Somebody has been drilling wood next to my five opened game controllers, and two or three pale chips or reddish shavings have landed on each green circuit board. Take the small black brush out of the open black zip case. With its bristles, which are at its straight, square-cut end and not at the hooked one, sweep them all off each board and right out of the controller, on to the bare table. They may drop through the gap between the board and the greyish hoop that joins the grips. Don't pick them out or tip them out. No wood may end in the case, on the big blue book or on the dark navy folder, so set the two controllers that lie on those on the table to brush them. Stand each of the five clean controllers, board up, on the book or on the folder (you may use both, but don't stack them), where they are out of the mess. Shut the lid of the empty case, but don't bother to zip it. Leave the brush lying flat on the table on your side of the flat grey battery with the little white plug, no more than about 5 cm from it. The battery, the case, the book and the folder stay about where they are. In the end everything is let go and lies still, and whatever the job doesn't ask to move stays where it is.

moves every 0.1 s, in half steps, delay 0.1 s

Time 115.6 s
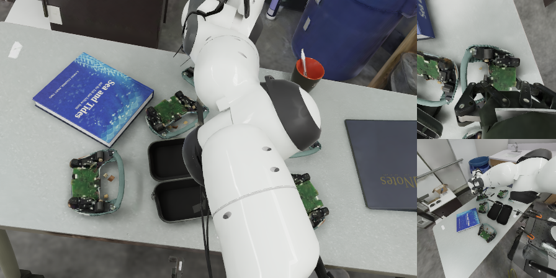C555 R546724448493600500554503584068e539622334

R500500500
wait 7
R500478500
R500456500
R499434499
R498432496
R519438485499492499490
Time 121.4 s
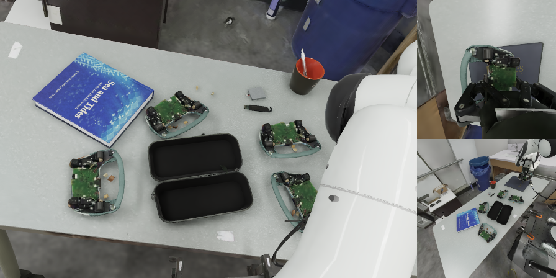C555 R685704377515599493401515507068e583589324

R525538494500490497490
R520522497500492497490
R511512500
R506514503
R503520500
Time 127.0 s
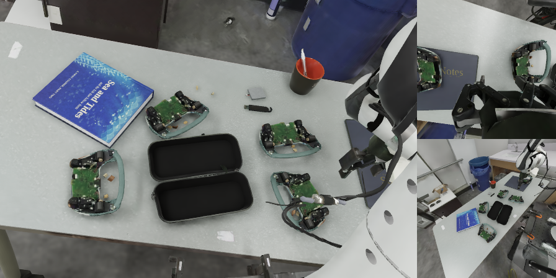C555 R626698364496600497402495480081e575552301

R390484470504478498500e472458448
R420488471501482499500e478470462
R453492483501490499500e487484476
R486496492e496494490
R501500496
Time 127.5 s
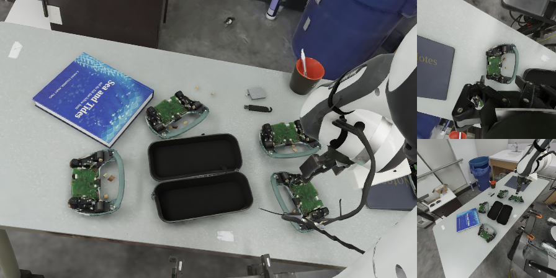C555 R603695359497600499406496465081e569544291

hold
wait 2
R501524496
R503546491
R507568487
R508570488
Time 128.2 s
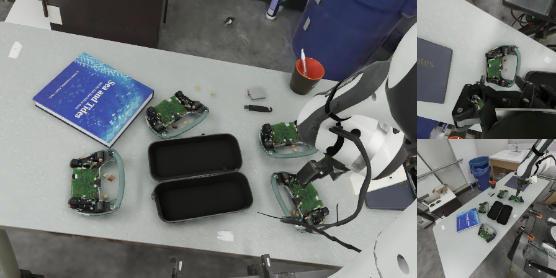C555 R603699358497600499407496465081e570545293

R508556491
R504548498
R503542500
R501538501
R501524501
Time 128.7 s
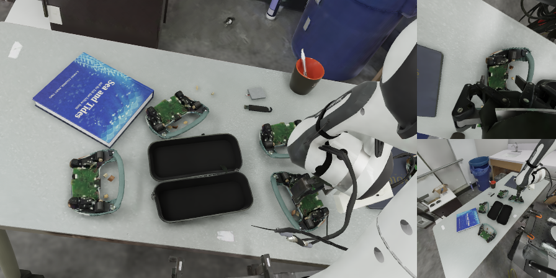C555 R604715356497600499407497465081e577554302

R501516501
R501516501
R501522501
R500520503
R500514503
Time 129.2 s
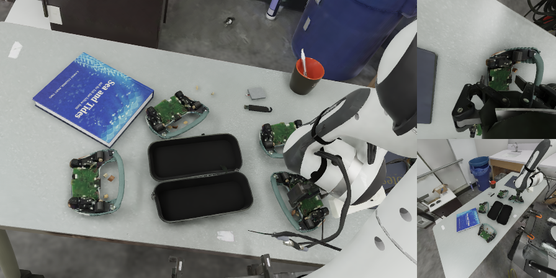C555 R605721355497600499407497465081e579558306

R499512501
R501514501
R501510501
R501504501
R500502500
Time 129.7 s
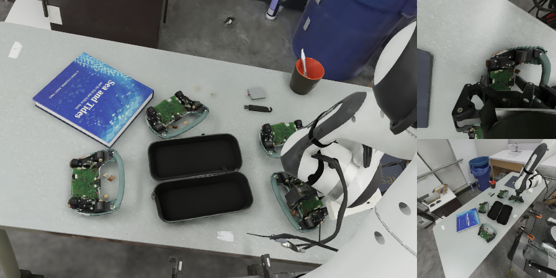C555 R604724356497600499407497465081e580561307

R500502500500500500460
R500502500500500500460
R501500501500500500460
R501500501500500500460
R501500501500500500460
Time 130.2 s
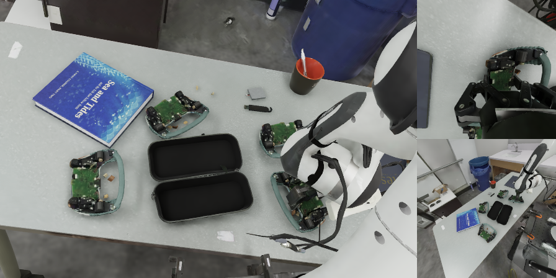C555 R604724356497600499407497465068e580561307

R500500500500500500460
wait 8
R500478500
R500454500
R499432499
R498430496
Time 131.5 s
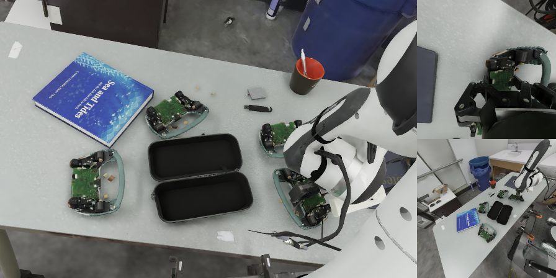C555 R605718356497600499407497464068e578557305

R510438507500512500490
R524442518500522500490
R538460530500530500490
R542482534501536501490
R545500537503538500490
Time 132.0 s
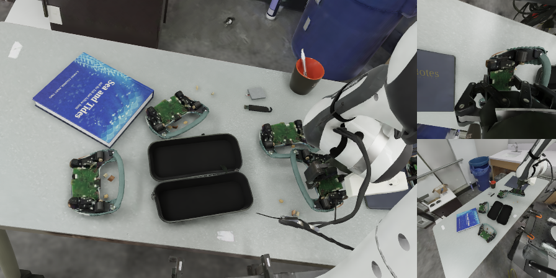C555 R610704361497600501402497482068e574550298

R545504537503538500490
R545500540501538499490
R545498540500538500490
R546500538501536499490
R546500538503538500490
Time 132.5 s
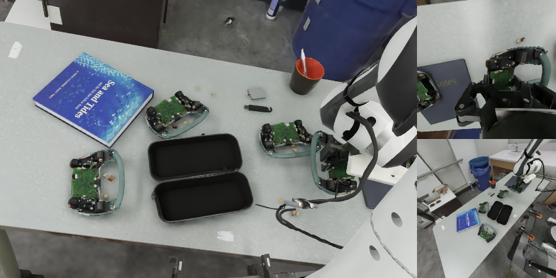C555 R622704370498600504402497518068e576555303

R545500537503538500490
R546500538501538499490
R548500540501538499490
R546500538501538499490
R546500538501538499490
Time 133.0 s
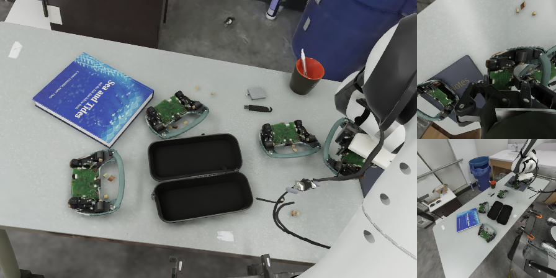C555 R634705380501600507415497552068e578562309

R548498537501538499490
R546500538501538499490
R548500537500538497490
R548500537500538497490
R546500541500538497490
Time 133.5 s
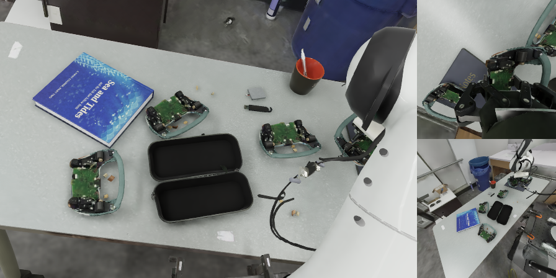C555 R647705390505600508439497579068e579570316

R549498538500538497490
R550498537500538497490
R548498537500538497490
R548500537499538499490
R549504538499538499490
